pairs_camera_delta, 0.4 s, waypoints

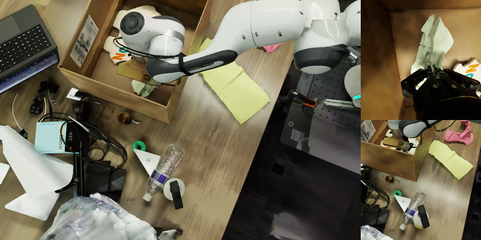R -106 -192 1159, 7 20 98, -94 -33 13, 10. Camera 1153, 1 -20 -98

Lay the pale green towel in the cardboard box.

position x=+0 y=+0 z=-3 rotation rx=+0.0 ry=-0.2 rz=-0.1 grip=-10
